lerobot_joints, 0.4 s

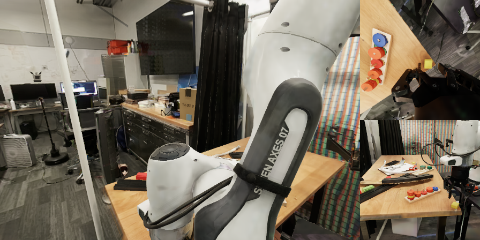R joints 17 9 20 -148 -8 158 4, 354 278 42, 1 0 -100, -65 76 0, 55. Camera 134 462 512, 68 -68 -25, -71 -70 -2
{"j1.pos": 17.2, "j2.pos": 9.1, "j3.pos": 19.6, "j4.pos": -147.9, "j5.pos": -7.9, "j6.pos": 157.7, "j7.pos": 3.7, "grip.pos": 67}

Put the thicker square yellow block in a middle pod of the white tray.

{"j1.pos": 17.7, "j2.pos": 12.8, "j3.pos": 18.4, "j4.pos": -146.8, "j5.pos": -10.5, "j6.pos": 159.7, "j7.pos": 5.6, "grip.pos": 67}
